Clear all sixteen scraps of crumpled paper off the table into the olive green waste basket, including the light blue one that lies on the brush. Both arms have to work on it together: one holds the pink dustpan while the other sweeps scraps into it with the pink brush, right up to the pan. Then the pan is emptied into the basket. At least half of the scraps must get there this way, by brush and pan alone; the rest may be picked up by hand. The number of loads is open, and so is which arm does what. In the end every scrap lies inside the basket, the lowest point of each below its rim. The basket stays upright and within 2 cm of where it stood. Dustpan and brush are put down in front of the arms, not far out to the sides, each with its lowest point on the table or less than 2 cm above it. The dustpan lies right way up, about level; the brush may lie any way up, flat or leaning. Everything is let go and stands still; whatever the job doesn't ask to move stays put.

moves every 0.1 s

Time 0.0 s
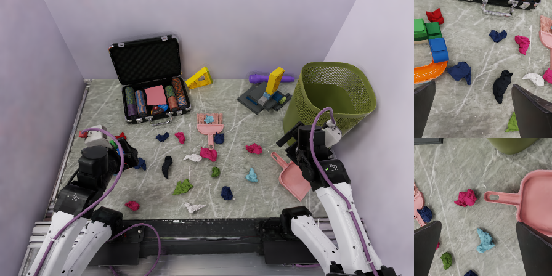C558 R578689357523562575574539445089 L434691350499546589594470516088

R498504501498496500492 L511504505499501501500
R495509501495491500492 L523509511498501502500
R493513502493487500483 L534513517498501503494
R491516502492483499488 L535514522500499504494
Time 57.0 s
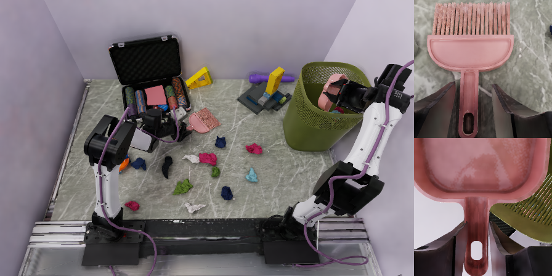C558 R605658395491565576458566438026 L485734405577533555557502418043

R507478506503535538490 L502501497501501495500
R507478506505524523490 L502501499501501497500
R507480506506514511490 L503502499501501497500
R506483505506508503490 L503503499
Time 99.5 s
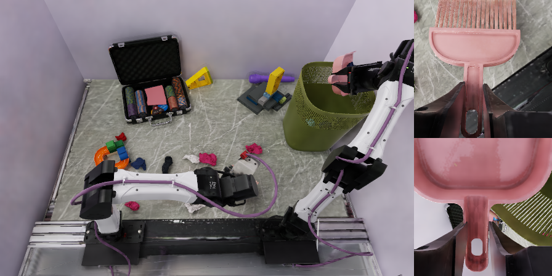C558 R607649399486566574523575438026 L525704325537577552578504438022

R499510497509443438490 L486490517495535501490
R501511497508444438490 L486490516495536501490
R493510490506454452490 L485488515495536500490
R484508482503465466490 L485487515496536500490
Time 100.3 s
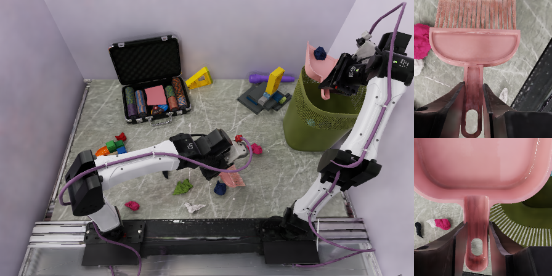C558 R596651391476569568592539492026 L513703340547586523539503408022

R464494471502480492490 L491482507497529498490
R466498475501482494490 L493482508498526497490
R464498474501481495490 L491486509498526498490
R463499472501480495490 L490492508497527500490
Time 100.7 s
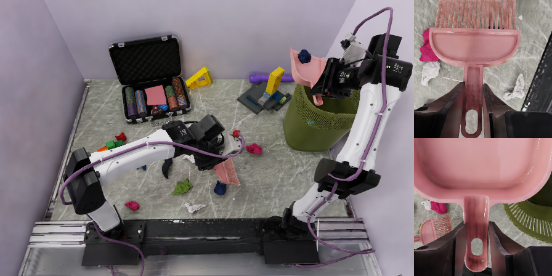C558 R586649384469570565594533509026 L508699345549586513521503402022

R465498474501482496490 L491494507496525500490
R466504472501480495490 L489492510496527500490
R467512470501478495490 L487491511496529501490
R476514476500482496490 L491491506496525499490
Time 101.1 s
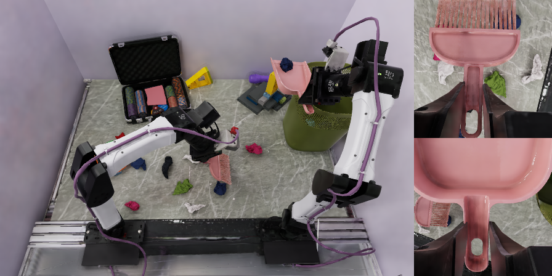C558 R576651375461571559592528527026 L504698351546589503502503400022

R484522480501483496490 L492493502496522499490
R491528485502483496490 L493495497496519498490
R493539485501482496490 L495493498496518498490
R494539487503481496490 L498493499496514496490
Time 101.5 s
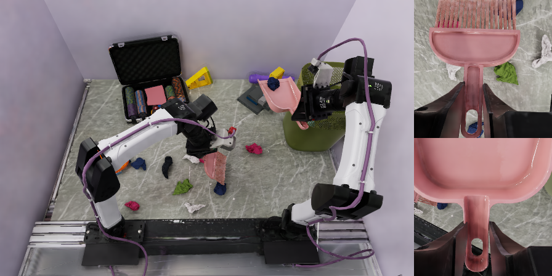C558 R572661367455574550588527539026 L501698353542591497487502401022

R495537490505480496490 L500494497496510496490
R495537490506480495490 L503496493495507495490
R495537490507480495490 L505495493496505495490
R496538489507480496490 L506495494496504494490
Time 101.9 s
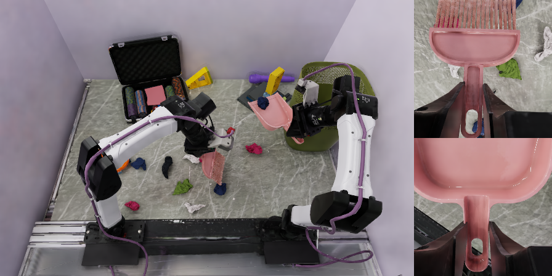C558 R571675361451576542581523554026 L500698354541591494483502401022

R496538489507480496490 L506495494496504494490
R495538488506479496490 L506495495496503494490
R496538488506479496490 L505495496497502495490
R496535488505480496490 L504496497498501497490
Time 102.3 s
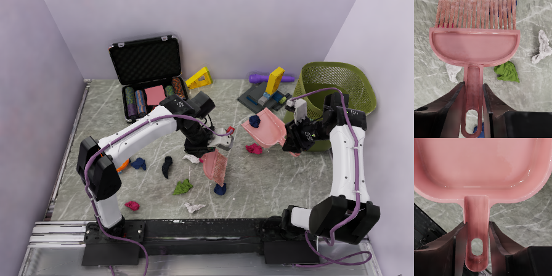C558 R570688356448578534571517569026 L501697353545589491481500402022

R497535485505479496490 L502498498
R497535482504478495490 L501499499
R497529484503481496490
R497530482503480495490
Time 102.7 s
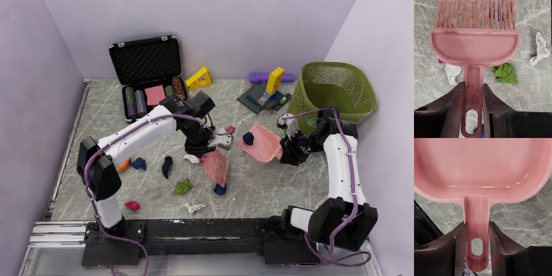C558 R570699350446580526558512581026 L501696352546588490480499402022

R499533481503480494490
R499531481502482494490
R500533479502481493490
R501534479503480491490
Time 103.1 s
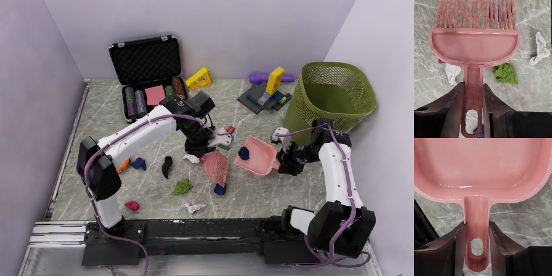C558 R569708344446581520544507590026 L501696352546588490480499402022

R502532480502482492490
R502535478502481492490
R503536480503481492490
R502530483502484493490
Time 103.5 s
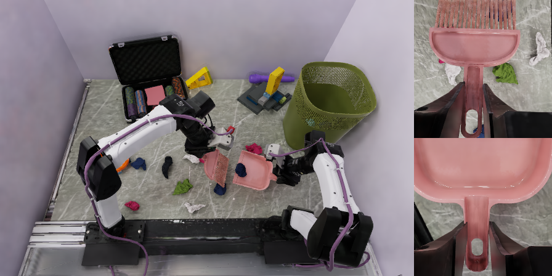C558 R569719338448584514529501596026 L501696352546588490480499402022

R502528492501488494490
R502525502502492495490
R502520503500495497490
R502521503499497497490
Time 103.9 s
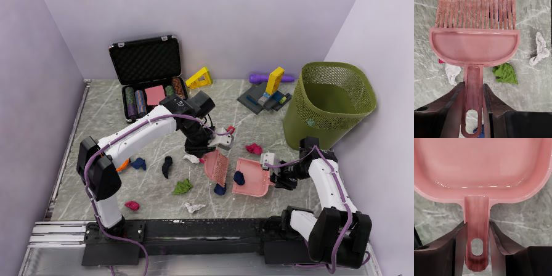C558 R569725338450585514521496598026 L501696352546588490480499402022

R502518505499498498490
R501518504
R500518501496499499490
R500516499496499499490
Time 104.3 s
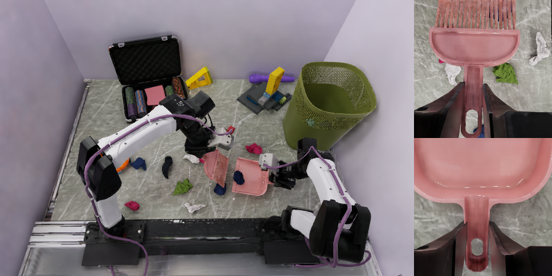C558 R569729340450585515520494598026 L501696352546588490480499402022

R500513497495499499490
R500512494495500499490
R499512493494500499490
R499512491493500499490
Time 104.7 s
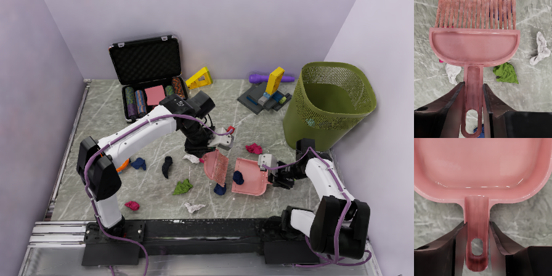C558 R569732341450585515519494598026 L501696352545589490480499402022

R499512489493500499490
R500511489493500499490
R500510489493501499490
R501508490493501499490
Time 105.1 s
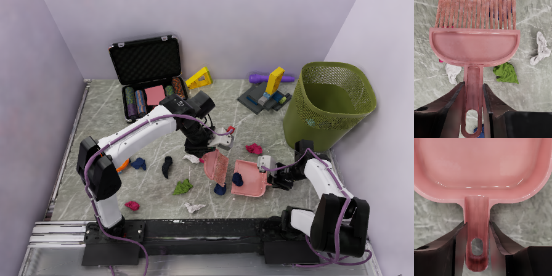C558 R568733341450585515519494598026 L501696352545589490480499402022

R500506490493501499490
R500506490493501499490
R500506490493501499490
R500506490493501500490
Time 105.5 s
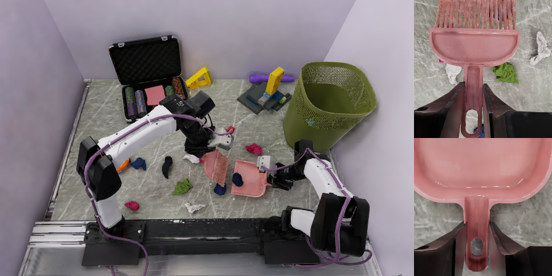C558 R568734341450586514518495598026 L501696352545589490480499402022

R501505490493501500490
R500503492495501500490
R500501493496500500490
R500501494497500500490
R501501495497500500515
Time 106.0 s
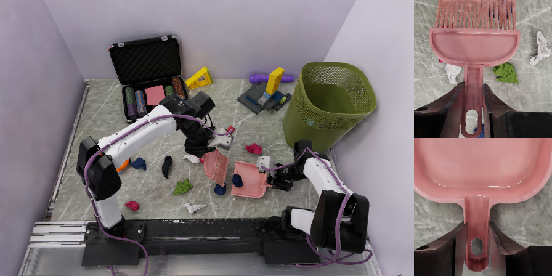C558 R568735340450586512519497598026 L501696352545589490480499402022

R501501495497500500515
R501501496497500500514
R500499500
R500498504
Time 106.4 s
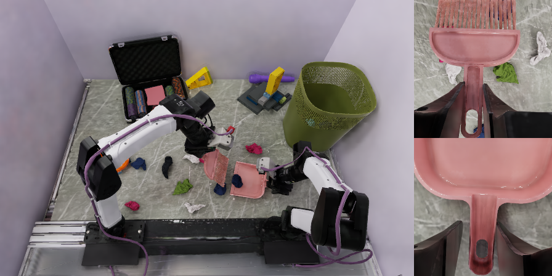C558 R568735337450586507519503598040 L501696352545589490480499402022

R501498505503500499500
R501498506503500499500
R497495506504499505500
R492492506506497510500
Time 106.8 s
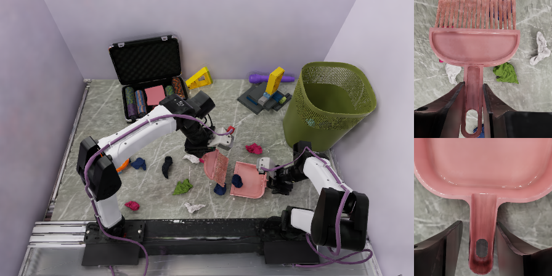C558 R569735337450586508519502598040 L501696352545589490480499402022

R489490508508496517500
R485488509510494522500
R484489509510494522500
R486492508508495518500
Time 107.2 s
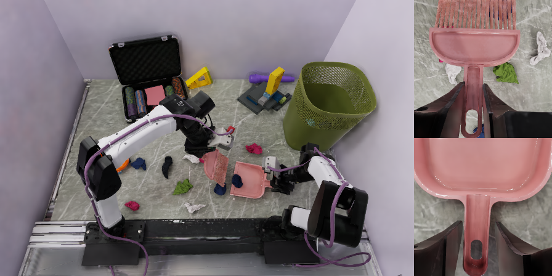C558 R568734339439578512518499598040 L501696352545589490480499402022

R490495508506497514500
R493496506504498511500
R496498504501500507500
R498498502500501503500
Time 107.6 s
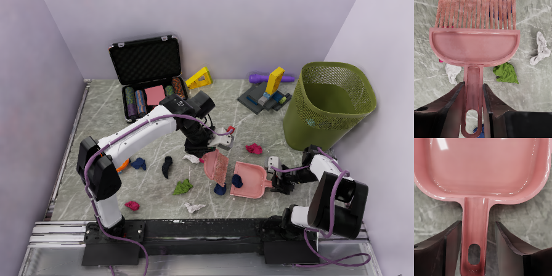C558 R567735339434574512518499598040 L501696352545589490480499402022

R498497502
R497496503
R497496503501501503460
R497496503501501503460
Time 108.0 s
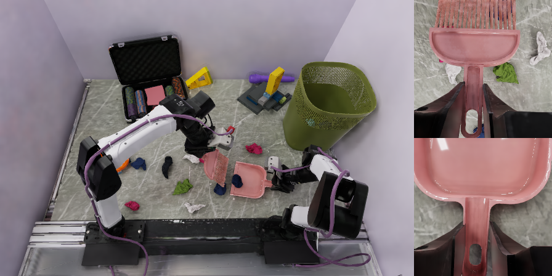C558 R567735339434574512518500598027 L501696352545589490480499402022

R498496503501501503473
R497496503501501503475
R497496503501501503475
R497497503501501503475
R497497502
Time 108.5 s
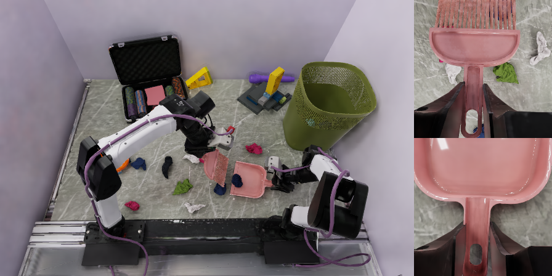C558 R567735340434574513518500598026 L501696352545589490480499402022

R498497502
R499498502
R499498501
hold
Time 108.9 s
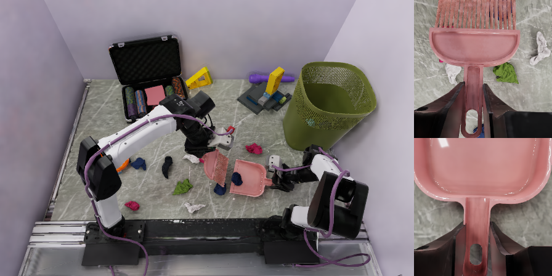C558 R567734340433573514519499598026 L501696352545589490480499402022

hold
hold
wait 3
R500499500499500497490 L513502499
R499497500499500494490 L526504498500501500490
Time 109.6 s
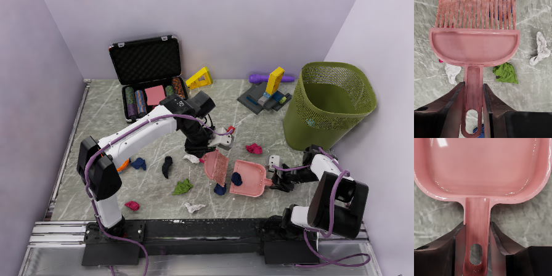C558 R566734340432572514520500598026 L502697353545589490481499402022

R499494500498501491490 L539505498
R501493500499501489490 L549505496501502500490
R504495501498502488490 L545503497
R506497500497503487490 L545501499
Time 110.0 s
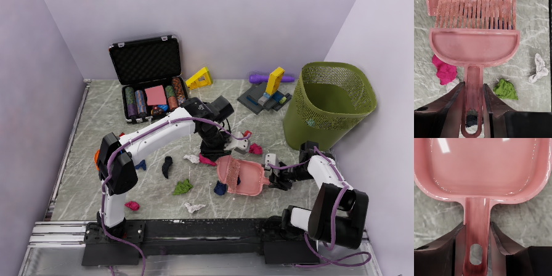C558 R565731341435575514519498598026 L513700351543589487478496403022

R506497499496503486490 L544501500503500500490
R507498500498503488490 L536503501503500500490
R509499501499503490490 L527506500503500500490
R510502501499503492490 L514514498503499502490
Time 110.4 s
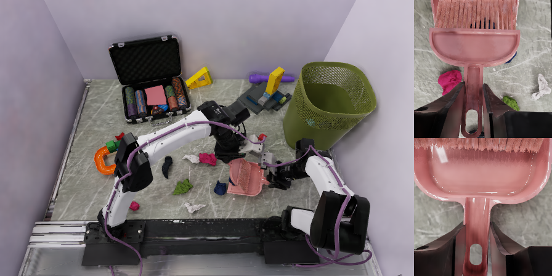C558 R564730340441580512520501598026 L525703350543590487477497403022

R509503501500502493490 L514517502504499501490
R508502502501501494490 L515519503504499501490
R507502503501501494490 L514523501504500502490
R508502502501500495490 L506520499502500503490
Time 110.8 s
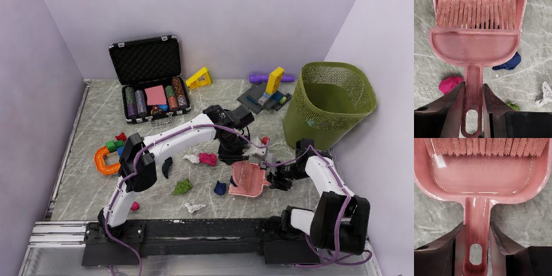C558 R565731339444582511522502598026 L528707351541591489478498402022

R508501502501500497490 L500515498502500503490
R512500502 L495510500
R516500501 L492508501
R520500500 L490505502
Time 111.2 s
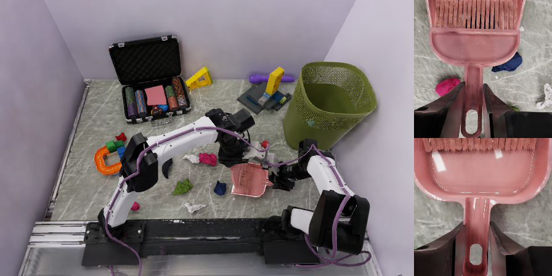C558 R569731339445583512524502597026 L527711350539592489478498402022

R520500499502497500490 L488501504
R520500499502496499490 L487497505
R520500499502495499490 L485494505
R519500499502495499490 L483492505
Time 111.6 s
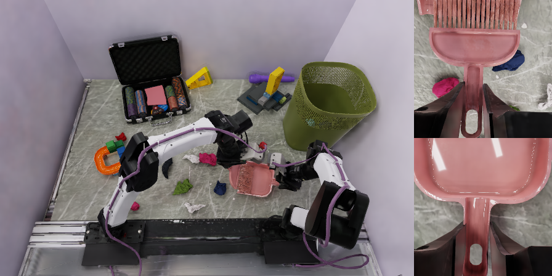C558 R575731339446583513525501597026 L525714351538592489479497402022

R517500498502496500490 L483490505502502499490
R511501498502496500490 L485487503502502498490
R506500498501496500490 L487485501501502498490
R501500498501496500490 L485473498500501495490
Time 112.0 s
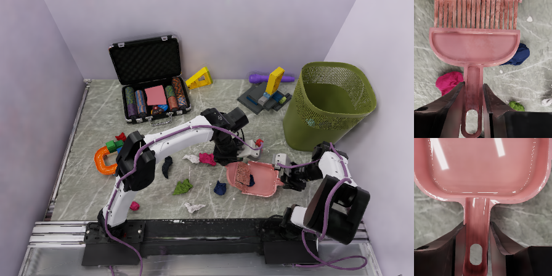C558 R578731339446583514523499597026 L523713353539592490480498402022

R500500497 L483460495500501493490
R500501497 L471460490500499492490
R500501497 L461465484500497492490
R500501497 L459474481499496493490
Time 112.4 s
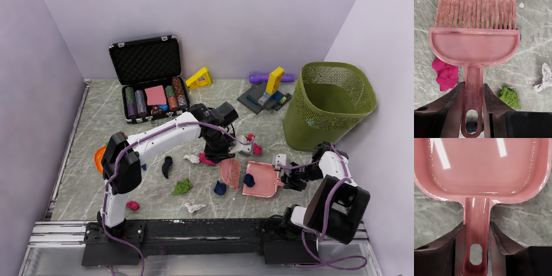C558 R579731339446583513521498598026 L514705351541591491483497401022

R499501498 L462480483500495493490
R499501498 L465485486501494492490
L462490485501492493490
L473490489501494493490
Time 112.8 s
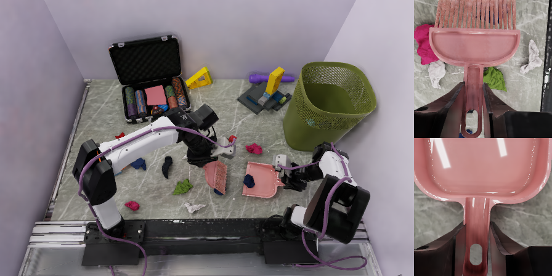C558 R578731339446583513521499598026 L502703347543590492489497401021

L474488490502494493490
L475489490502494493490
L470495487501494494490
L471493488501494494490
